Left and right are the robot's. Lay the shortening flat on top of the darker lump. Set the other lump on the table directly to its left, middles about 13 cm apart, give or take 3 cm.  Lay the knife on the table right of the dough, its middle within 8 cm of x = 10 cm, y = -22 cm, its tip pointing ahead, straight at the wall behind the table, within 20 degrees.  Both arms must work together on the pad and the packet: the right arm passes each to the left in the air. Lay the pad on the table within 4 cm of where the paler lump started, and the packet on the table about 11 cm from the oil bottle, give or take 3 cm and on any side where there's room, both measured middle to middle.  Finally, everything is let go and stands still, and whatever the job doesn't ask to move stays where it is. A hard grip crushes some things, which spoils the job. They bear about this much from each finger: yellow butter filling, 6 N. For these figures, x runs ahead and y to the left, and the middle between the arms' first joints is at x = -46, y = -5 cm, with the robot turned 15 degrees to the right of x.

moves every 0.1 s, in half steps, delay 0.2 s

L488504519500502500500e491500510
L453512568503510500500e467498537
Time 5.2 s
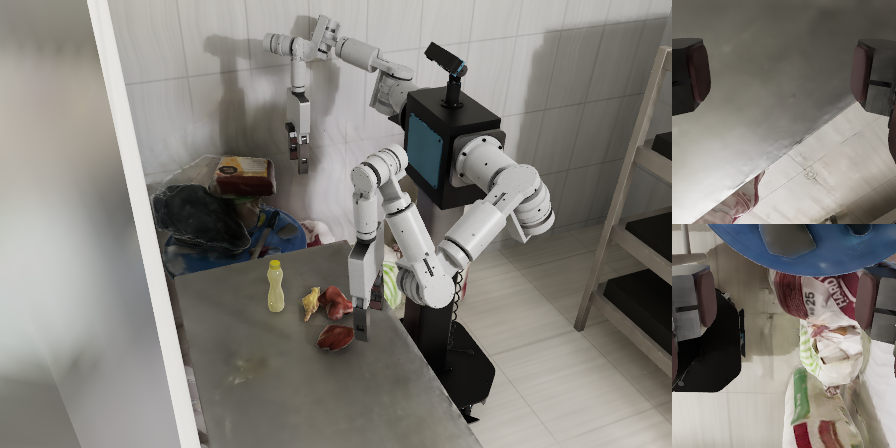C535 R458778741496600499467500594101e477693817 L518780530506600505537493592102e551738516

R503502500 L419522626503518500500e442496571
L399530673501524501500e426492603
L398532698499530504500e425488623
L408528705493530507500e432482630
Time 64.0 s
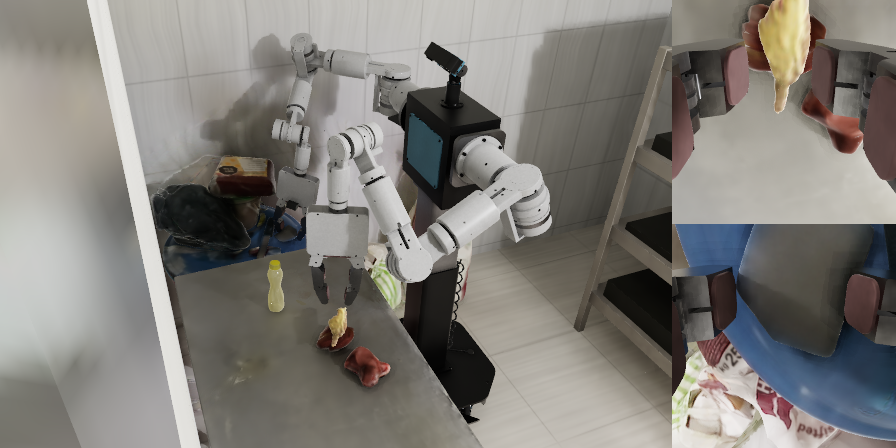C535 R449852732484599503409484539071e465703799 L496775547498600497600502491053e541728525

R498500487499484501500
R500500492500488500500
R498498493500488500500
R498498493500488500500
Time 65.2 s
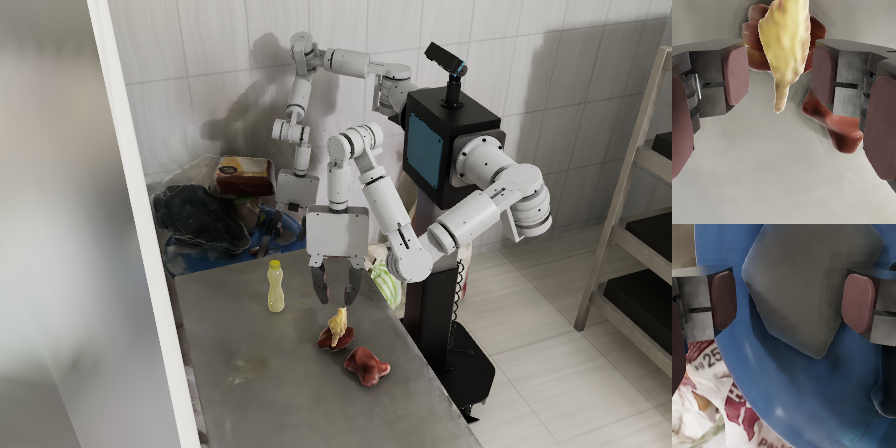C535 R449852727484599499403484516071e465701798 L496775547498600497600502491053e541728525

hold
R500500497500496500500
R498498496500494500500
R498498496500494500500e498488493
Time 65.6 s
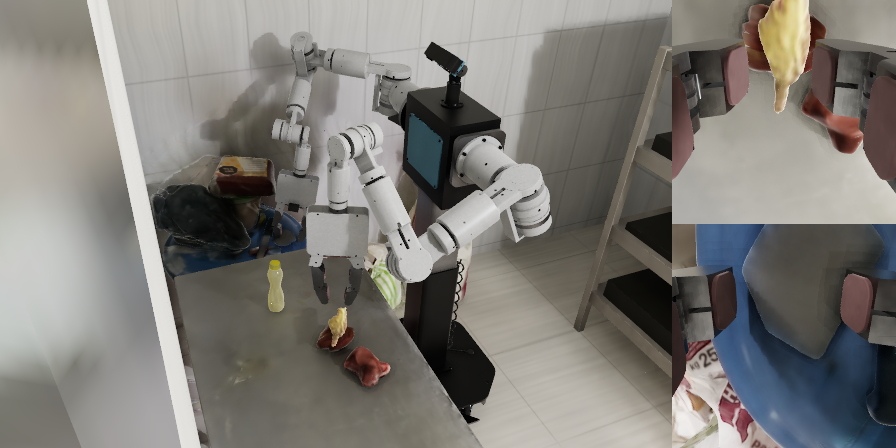C535 R449852726484599498402484511071e465700798 L496775547498600497600502491053e541728525

R498500496500494500500e500488492
R498500496500494500500
R500500494500494500500
R498500496500494500500
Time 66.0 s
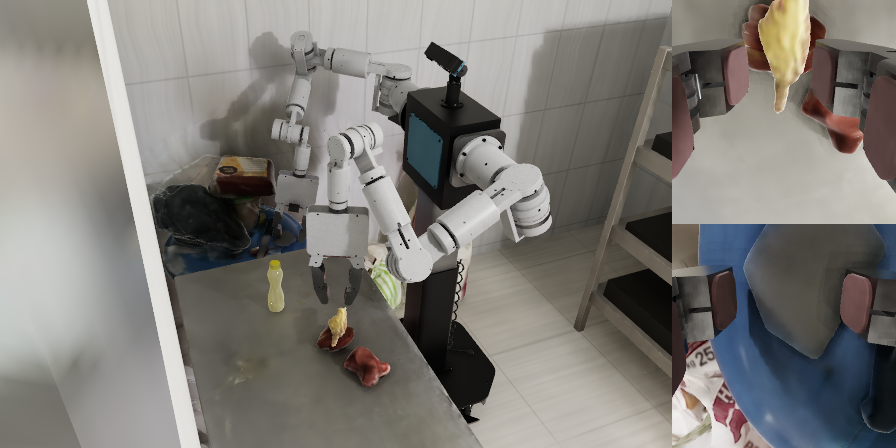C535 R449852725484599497402484508071e465699797 L496775547498600497600502491053e541728525

hold
hold
hold
hold
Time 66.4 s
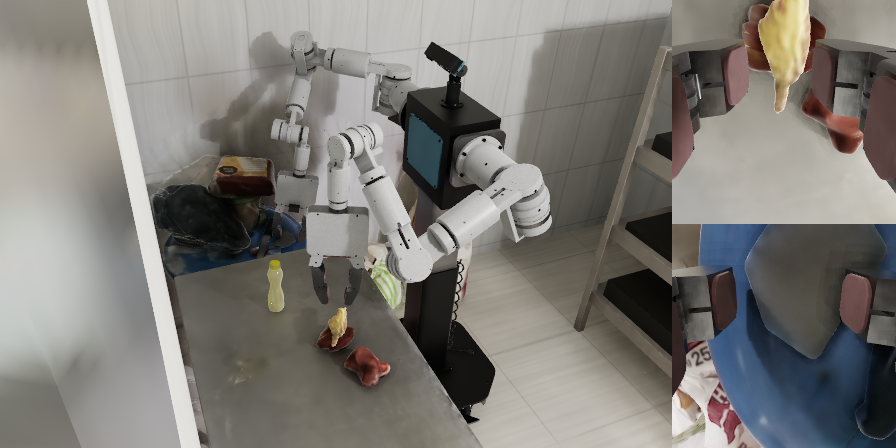C535 R448852724484599497401484505071e465699797 L496775547498600497600502491053e541728525

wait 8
R500498500
R500494500
R500492500
R500490500
R495490493500512500507
R494490486501522499507
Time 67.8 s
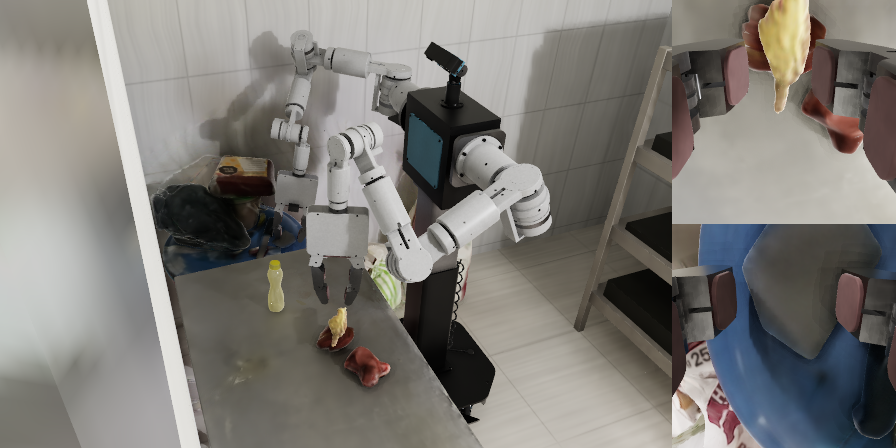C535 R448851724484599497401484505071e465698796 L496775547498600497600502491053e541728525

R495492485501518499500
R495494488501518499512
R495494488501518499510
R495492488500516500500
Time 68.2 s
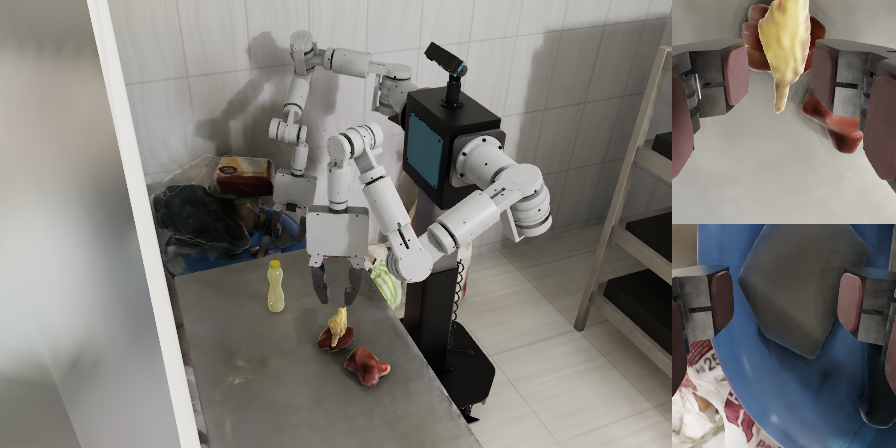C535 R447849723485599500403485520084e464698793 L496775547498600497600502491053e541728525

R497494492500514500500
R497496492501512499515
R497496492501512499516e495492479
R497494492500510500500
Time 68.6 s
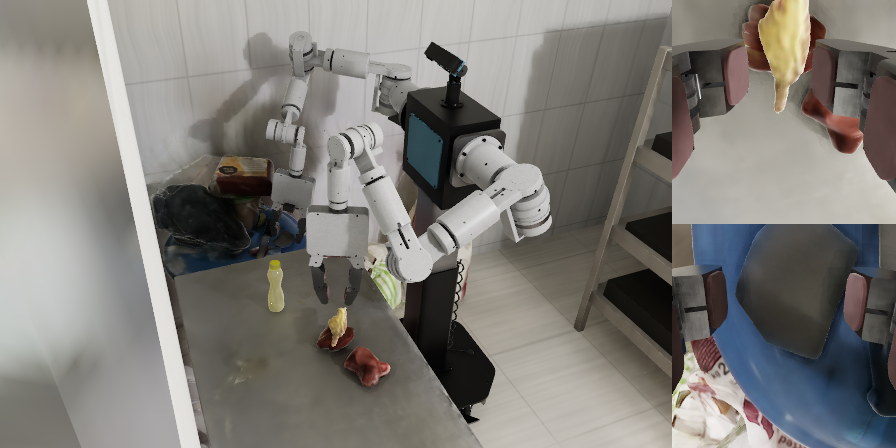C535 R446848720486599503406486531095e463698789 L496775547498600497600502491053e541728525

R497494495500508500500
R497496495500510500500
R497498495500508500500
R498498496501506499500
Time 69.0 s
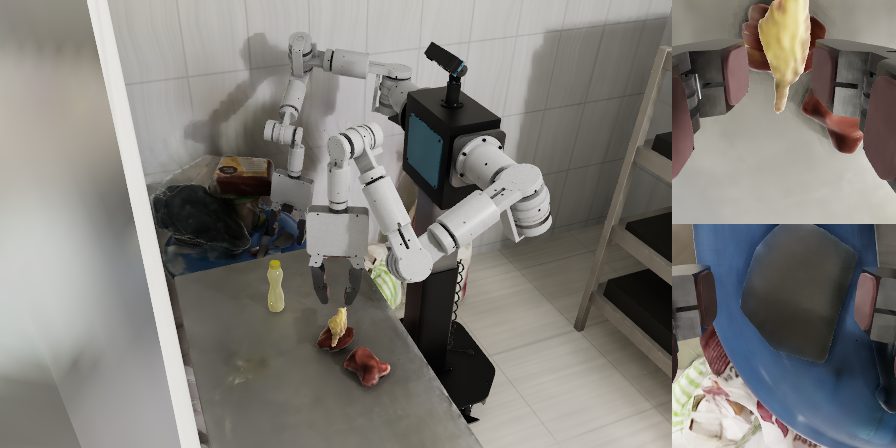C535 R446847719486599504409486538101e462697786 L496775547498600497600502491053e541728525

R498498496501506499500
R497498495500506500500
R498496496500506500500
R500496497500506500500
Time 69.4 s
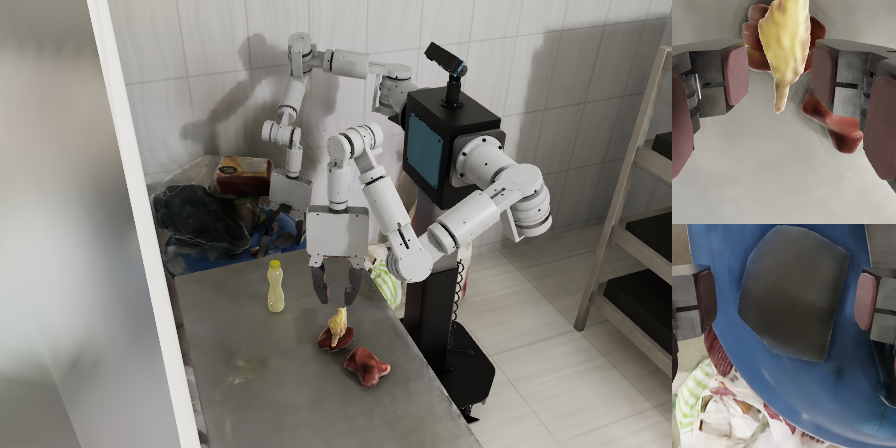C535 R445846718487599505411486542101e461697784 L496775547498600497600502491053e541728525

R498498496500506500500
R498498496500506500500
R498498496500506500500
R498498496501506499500
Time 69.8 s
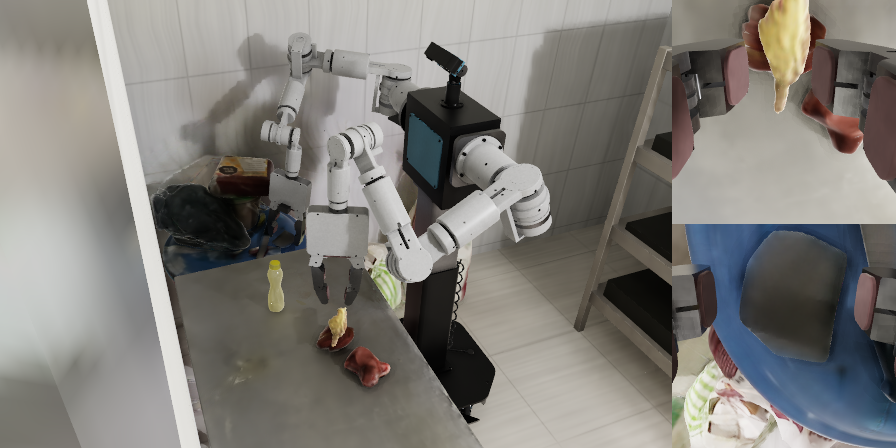C535 R445846717487599505413486547101e461697783 L496775547498600497600502491053e541728525

R498496496501506499500
R498496496500506500500
hold
hold
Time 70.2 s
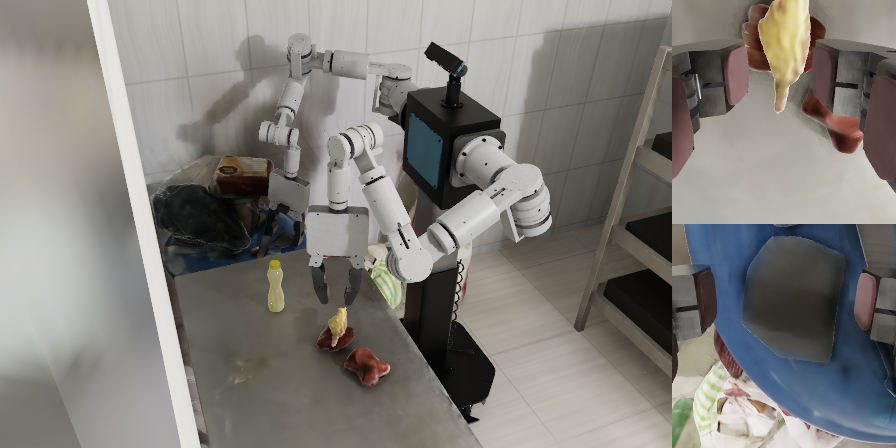C535 R444845717488599506415486551101e461698781 L496775547498600497600502491053e541728525

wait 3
R500494500500502500476
R500488497500500500476
R499484499500500500475
R499482499500500500480
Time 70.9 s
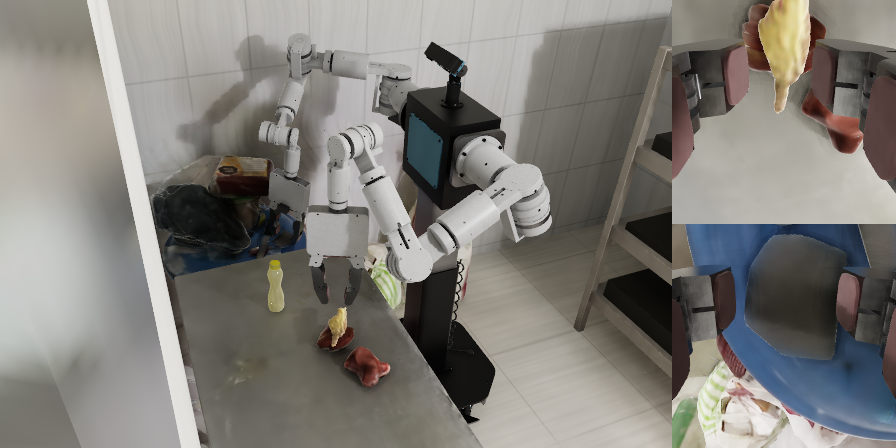C535 R445845717488599507415487552075e461697781 L496775547498600497600502491053e541728525

R500490500
hold
hold
hold
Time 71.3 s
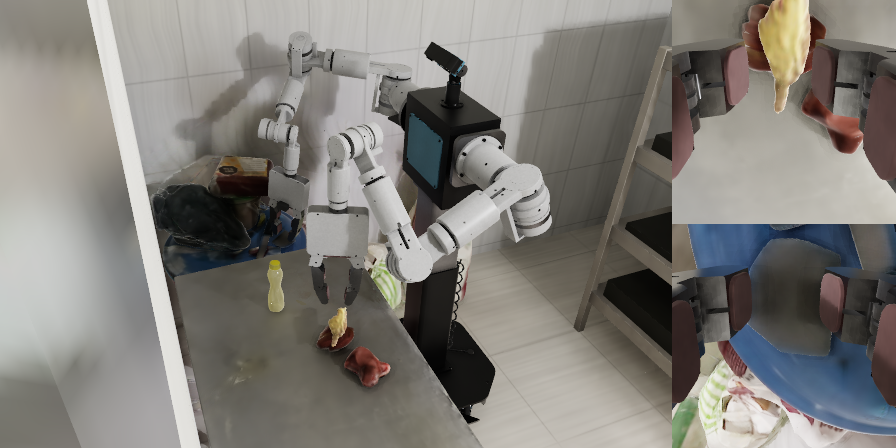C535 R444842716488599507415486552055e461696781 L496775547498600497600502491053e541728525

hold
R496500502e498500496
R486500504506496500500e497502489
R476500508510490498500e495506479
R468500509508486497500e494508476
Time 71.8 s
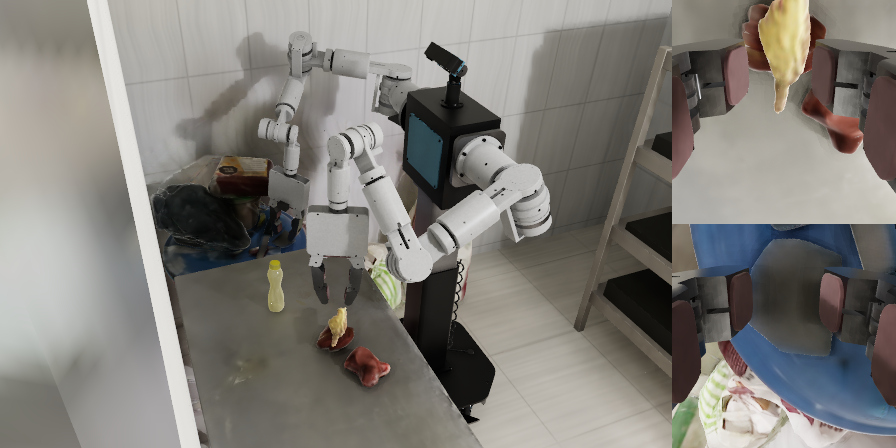C535 R443842717488599509415485550055e461696780 L496775547498600497600502491053e541728525

R462500512512484495500e496510472
R463500515515482492500e494514462
R462498512514480491500e494514462
R467496513512478489500e496514462
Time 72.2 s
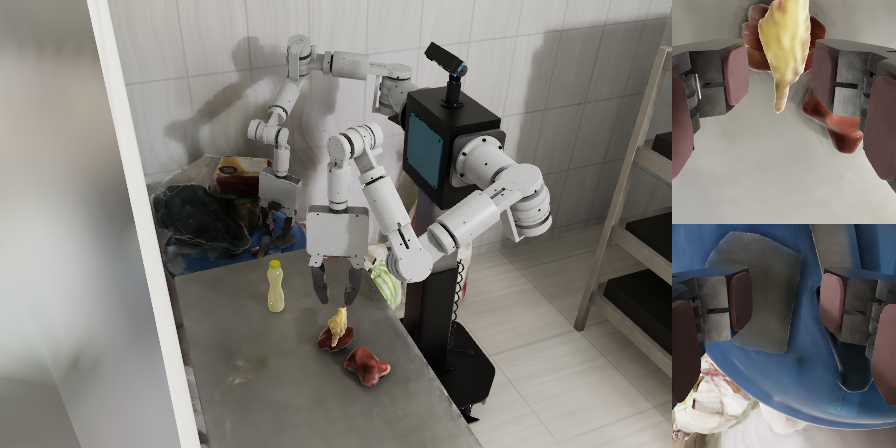C535 R435842720491598516408485537055e460698774 L496775547498600497600502491053e541728525

R475496510512480487500e496516459
R479496508511480485500e498518458
R486496504508482485500e499516462
R490494502506484487500e498514466
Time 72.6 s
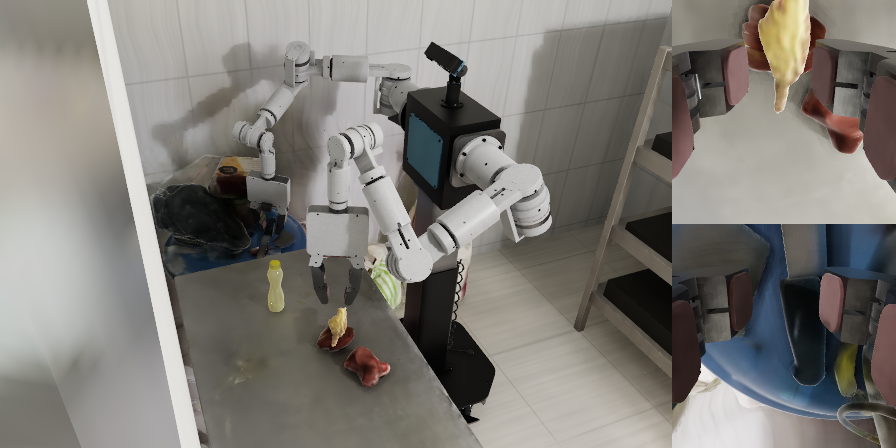C535 R429841723497597525402492520055e459701766 L496775547498600497600502491053e541728525

R497496500505486488500e500512470
R500498500504492490500e500510479
R500498500503494494500e499506489
Re501500499
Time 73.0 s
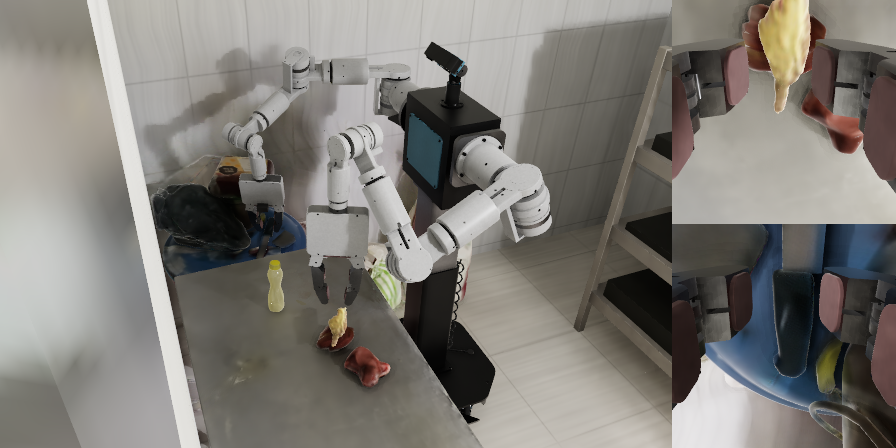C535 R428839724503596529400501509055e459704760 L496775547498600497600502491053e541728525

hold
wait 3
R495518517e499508510
R489550549503502500500e497526524
R487554556e497530524
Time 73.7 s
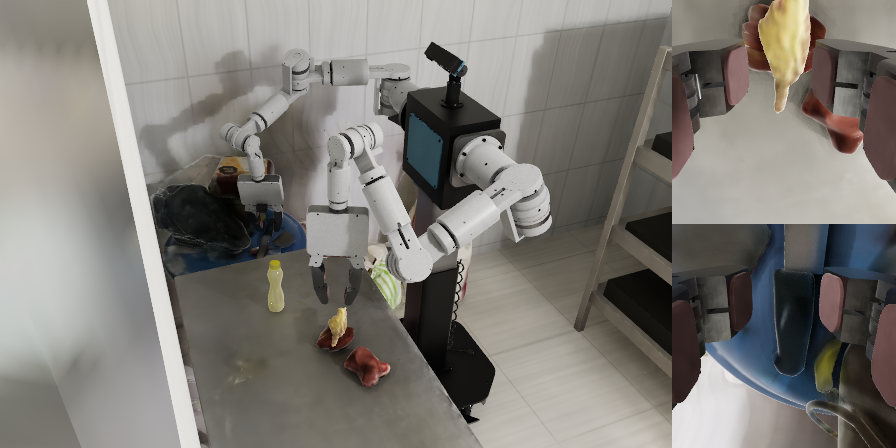C535 R428840723504596529400502507055e459705759 L496775547498600497600502491053e541728525

R496528529e498514514
R500506508
hold
hold
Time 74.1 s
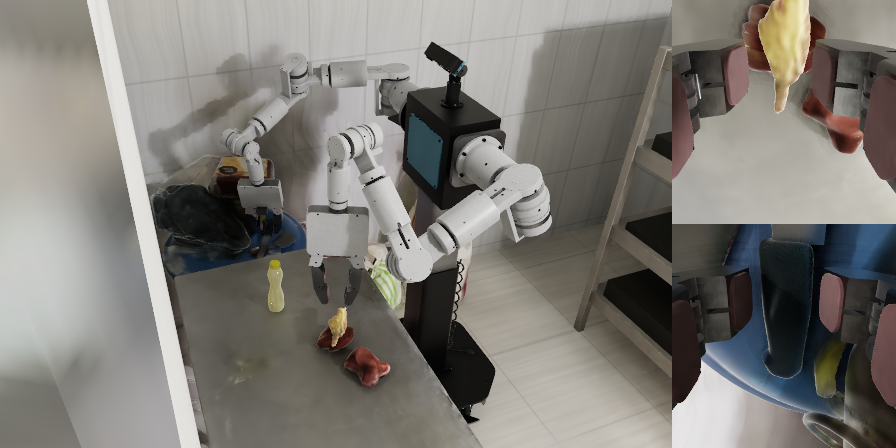C535 R427848732504595531400502509055e458709762 L496775547498600497600502491053e541728525

hold
R500502500
R500504500
R500504500
R500504500
R500504500
hold
R500504500
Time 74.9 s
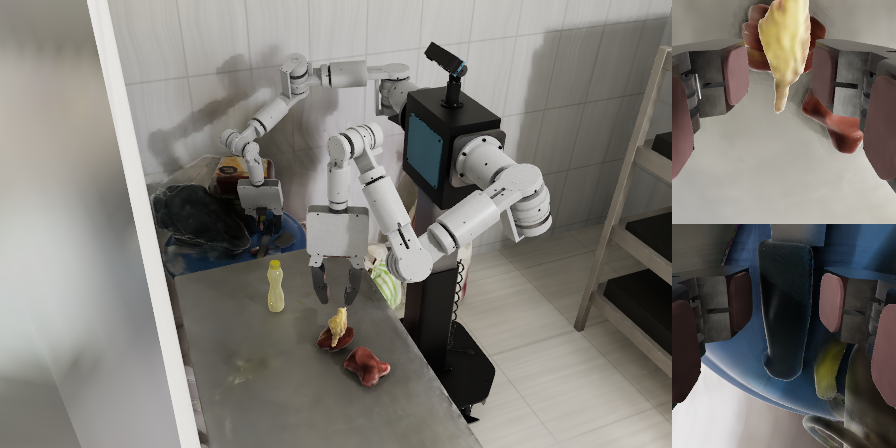C535 R427848732504595531400502509055e458709762 L496775547498600497600502491053e541728525

R500504500
R500504500
R500504500
R500506500
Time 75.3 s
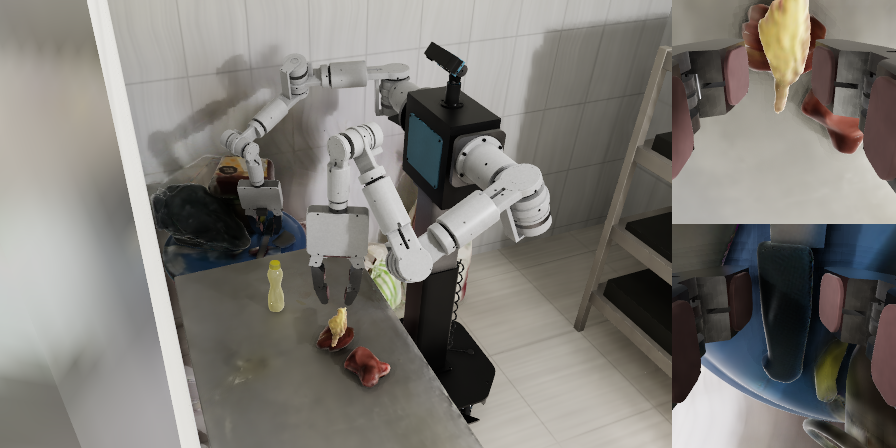C535 R427849732504595531400502509055e458710762 L496775547498600497600502491053e541728525

R500506500
R500500500
R500500500
R500500500
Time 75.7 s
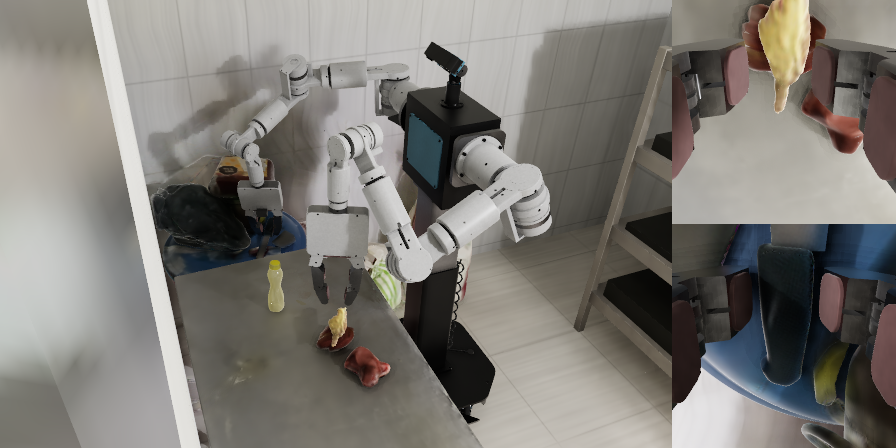C535 R427850732504595531400502508055e458710762 L496775547498600497600502491053e541728525

R500496500
R500496500
R500496500
R500496500
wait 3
R500502500500500500493
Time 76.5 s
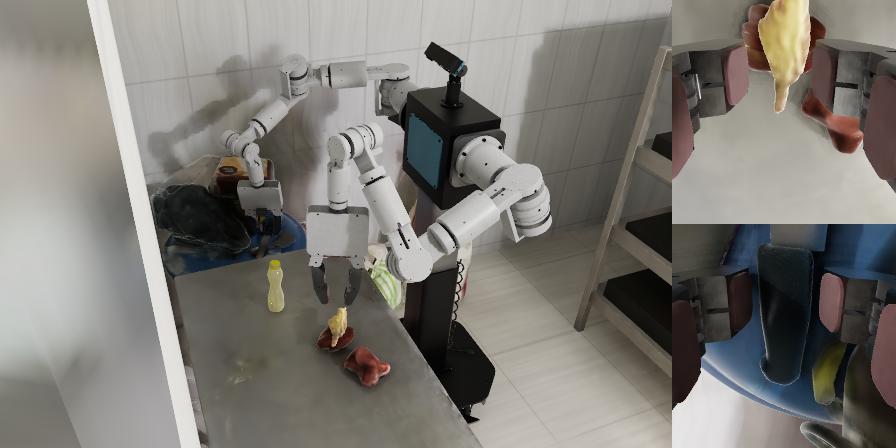C535 R426849732504595531400502508055e458710762 L496775547498600497600502491053e541728525

R500502500500500500493
R500502500500500500496
R500502500500500500495
R500504500
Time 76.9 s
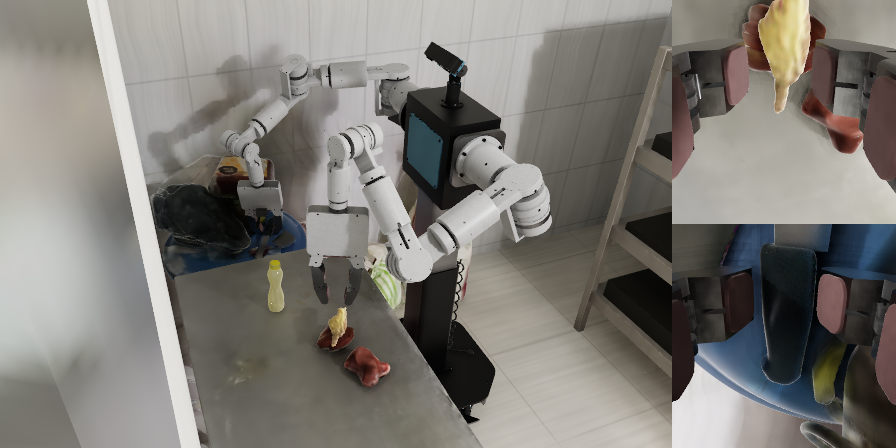C535 R426849732504595531400502508043e458710762 L496775547498600497600502491053e541728525

R500504500500500500494
R500502500500500500495
R500502500500500500509
hold
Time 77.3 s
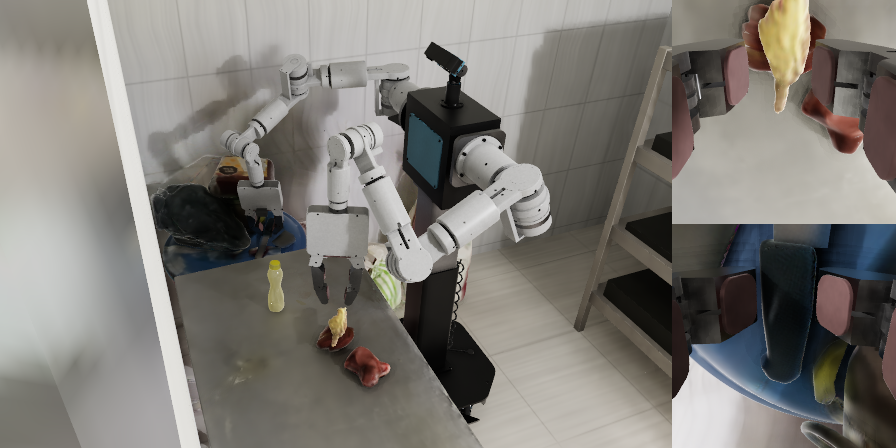C535 R426849732504595531400502508035e458710762 L496775547498600497600502491053e541728525

hold
R500502500500500500506
hold
R500500500500500500505
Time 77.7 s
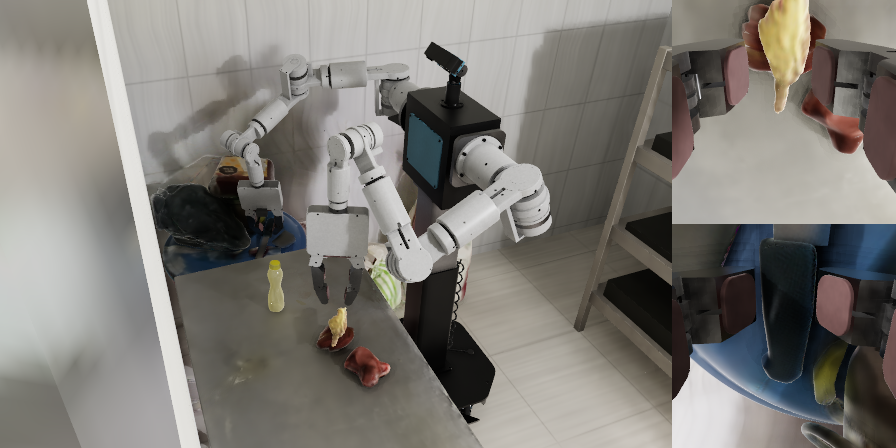C535 R426849731504595530400502508031e458710762 L496775547498600497600502491053e541728525

hold
hold
hold
hold
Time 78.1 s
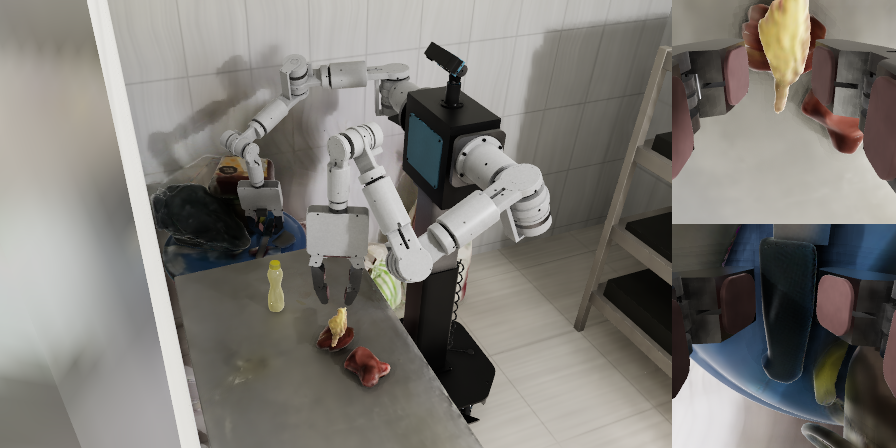C535 R426849731504595530400502508033e458710762 L496775547498600497600502491053e541728525

hold
R500500500500500500505
hold
hold
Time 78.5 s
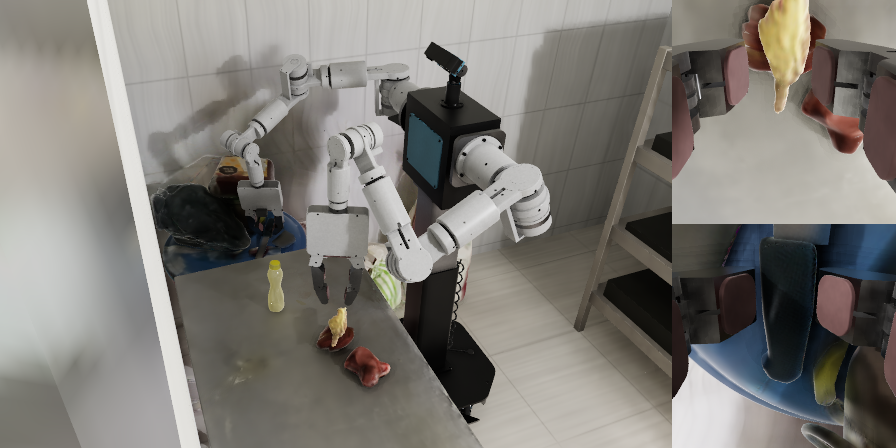C535 R426849731504595530400502508033e458710762 L496775547498600497600502491053e541728525

R500502500
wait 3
R500498500
R500496500
R500496500
hold
R500496500
R500494500
R500492500
R499488499
R501484499
R503482497
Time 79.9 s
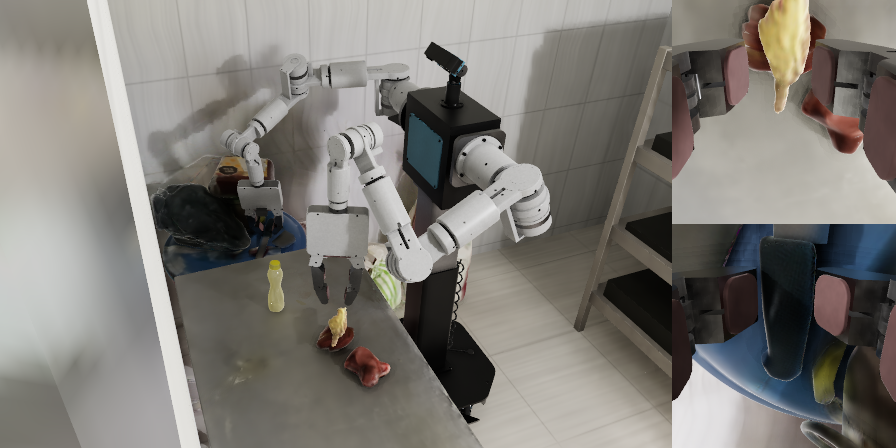C535 R426848731504595530400502508032e458709762 L496775547498600497600502491053e541728525

R505476491
R506470487
R502482491
R500496497
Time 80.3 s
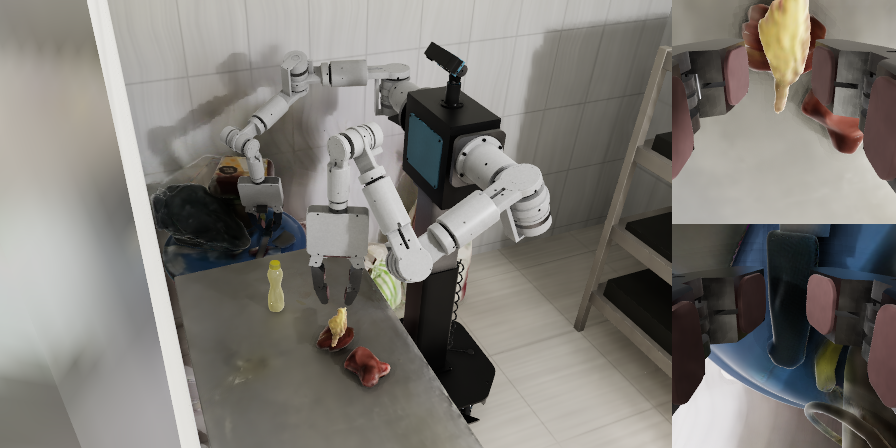C535 R428843730504595531400502508033e459707762 L496775547498600497600502491053e541728525

hold
hold
R500500500500500500525
R500498500500500500525
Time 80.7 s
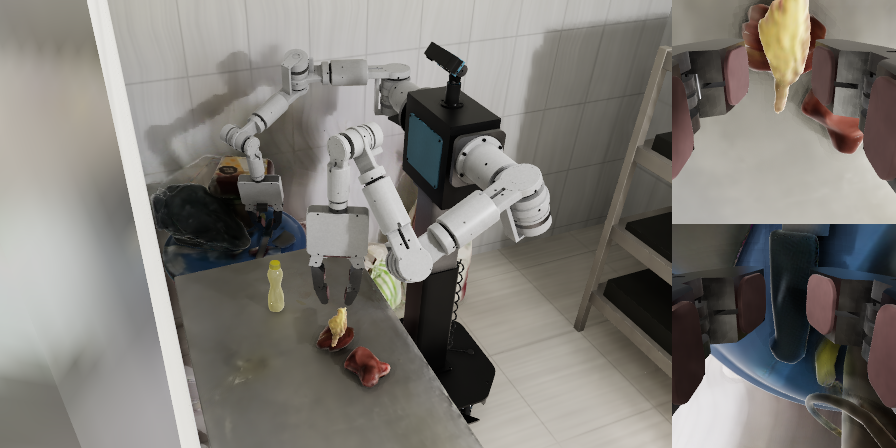C535 R427843730504595531400502509033e459706762 L496775547498600497600502491053e541728525

R500498500500500500506
hold
hold
hold
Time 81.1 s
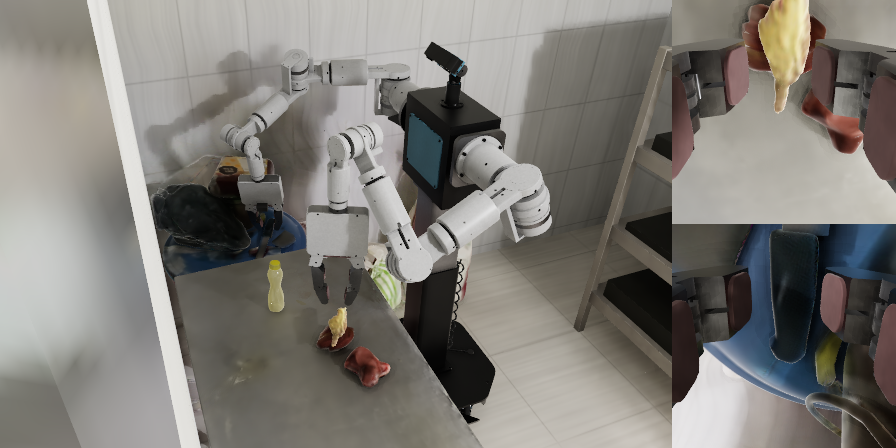C535 R427842730504595531400502508057e459706762 L496775547498600497600502491053e541728525

hold
R496512504e499506504
R489536512497502500500e498520511
R489540515e499520516
R496520510e500510508
R500504503
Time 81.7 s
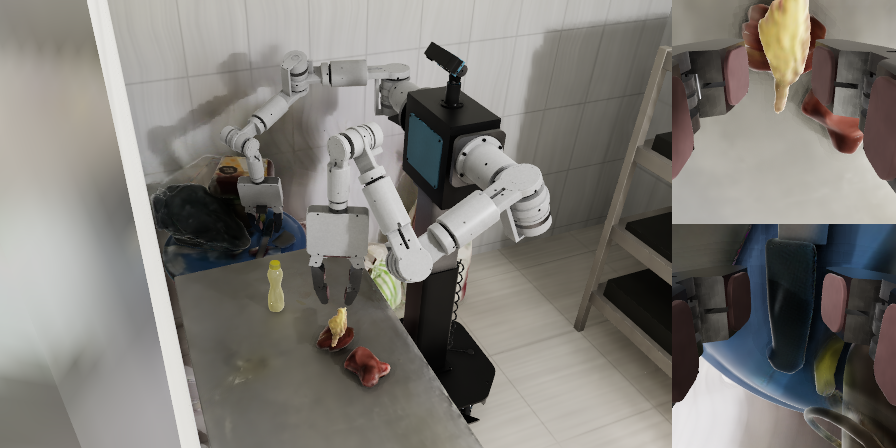C535 R426847731504596529400502509056e458708763 L496775547498600497600502491053e541728525

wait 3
R500502500
R500504500
hold
R500504500
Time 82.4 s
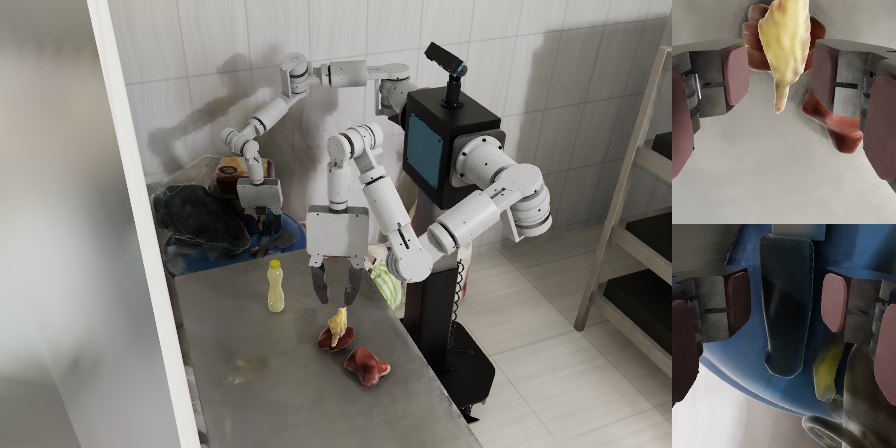C535 R426848731504596529400502510056e458709763 L496775547498600497600502491053e541728525

R500504500
R500504500
R500504500
R500504500
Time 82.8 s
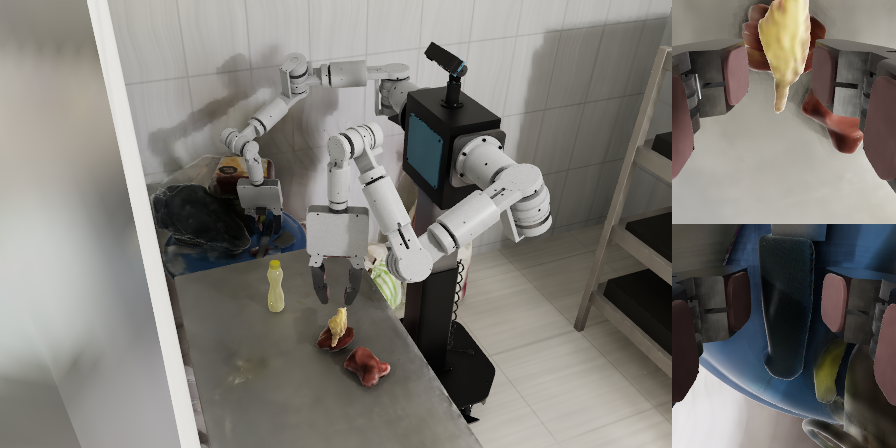C535 R426849731505596529400502510056e458709763 L496775547498600497600502491053e541728525

R500504500
R500504500
R501504499
R500504500
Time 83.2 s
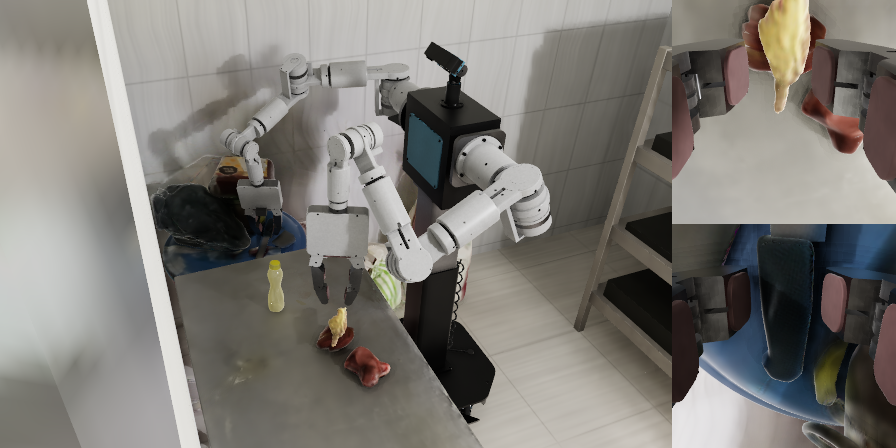C535 R426849731505596529401502510056e458710763 L496775547498600497600502491053e541728525

R500504500
R500500500
R500500500
R500500500
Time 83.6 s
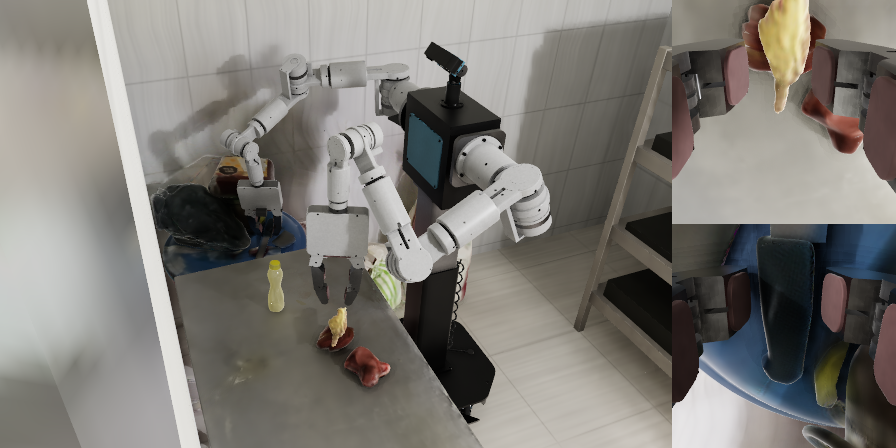C535 R426850731505596529401502510056e458710763 L496775547498600497600502491053e541728525

R500496500
R501496499
hold
R500500500500500500495
R500502500500500500495
R500504500500500500494
R500504500500500500494
R500504500500500500509
R500504500500500500492
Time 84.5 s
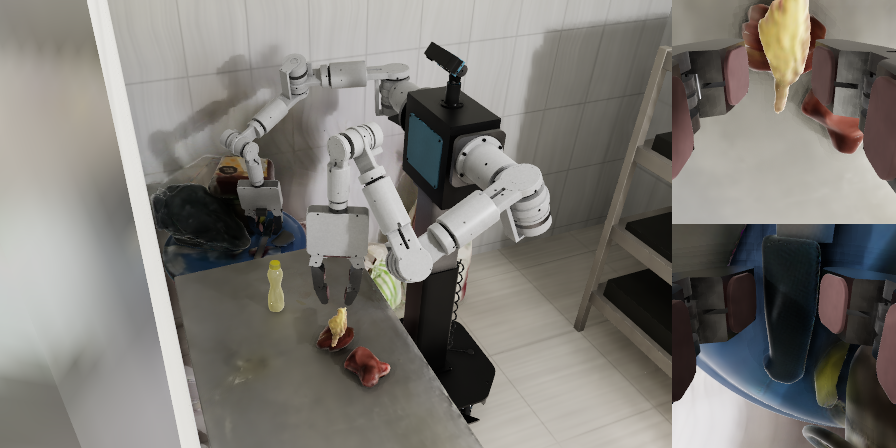C535 R426850731505596529400502509044e458710763 L496775547498600497600502491053e541728525

R500504500500500500495
R500504500500500500509
R500504500
hold
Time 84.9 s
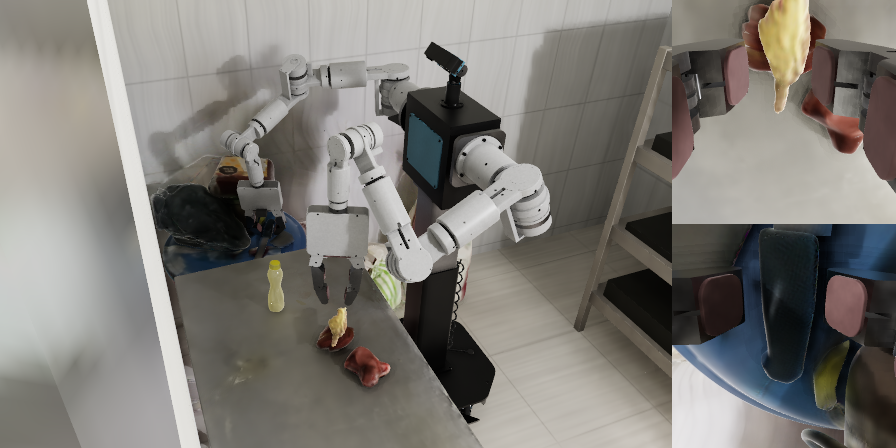C535 R426850731505596529400502509035e458710763 L496775547498600497600502491053e541728525

hold
hold
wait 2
R500502500500500497496
R500504500
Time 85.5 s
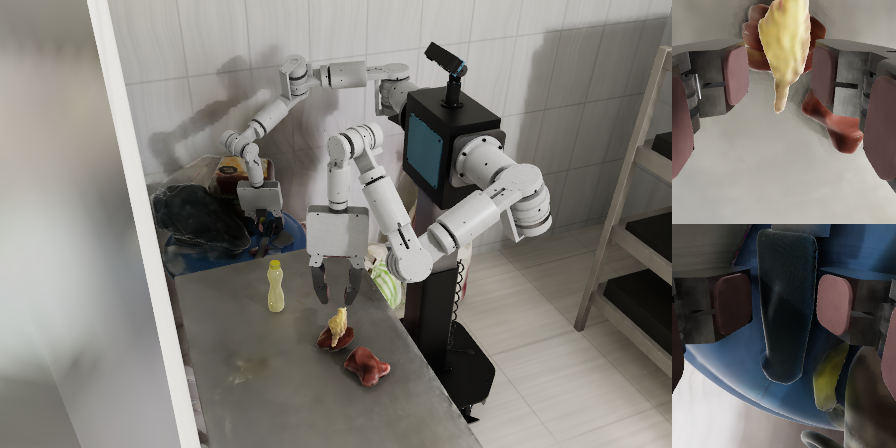C535 R426850731505596529400502509036e458711763 L496775547498600497600502491053e541728525

R503504500500502497509
hold
R499502499
R500504500
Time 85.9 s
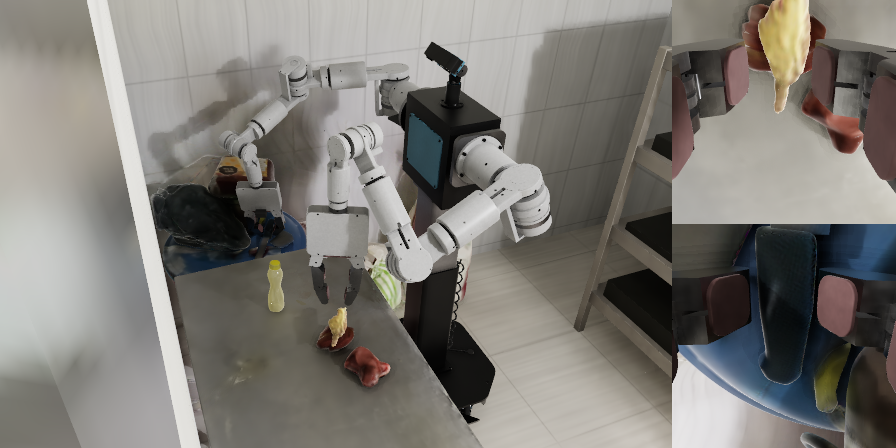C535 R426851732506595529401504510031e458712762 L496775547498600497600502491053e541728525

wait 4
R500498500
R499498499
R499496499
R500496500
R499494501
R499494501
R500494500
R500494500
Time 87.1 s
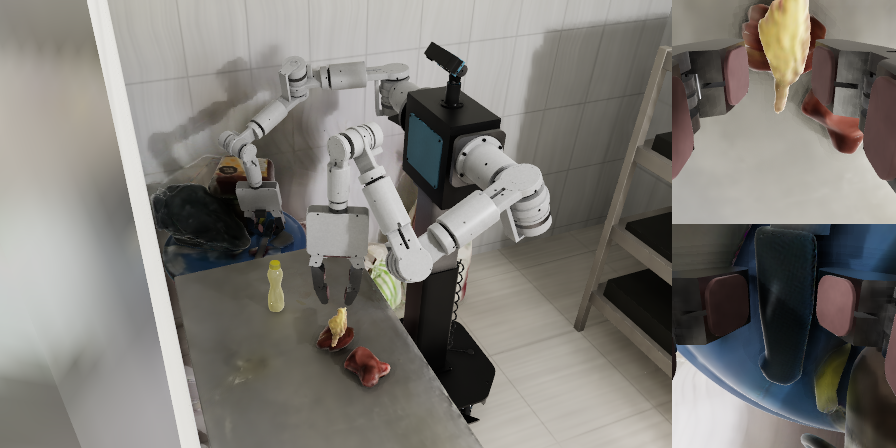C535 R426851731506595529401504510031e458711762 L496775547498600497600502491053e541728525

R500490500
R500488500
R500486500
R500482500
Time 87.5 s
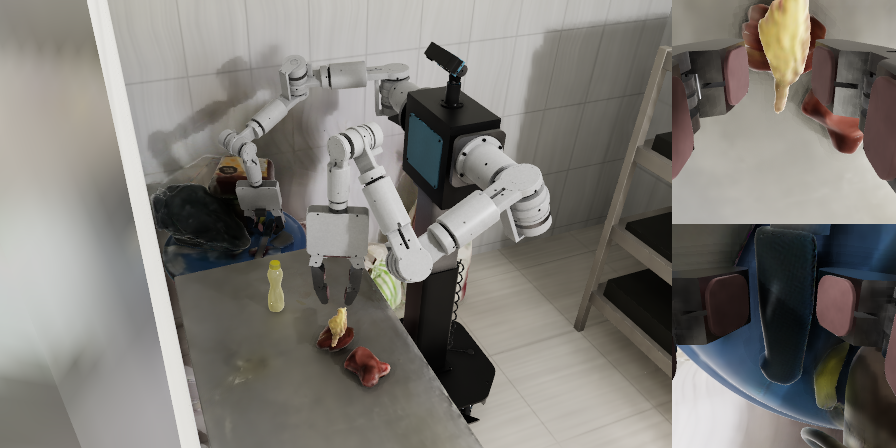C535 R426849731506596529401504510031e458710762 L496775547498600497600502491053e541728525

R497490500
R497498500
hold
hold
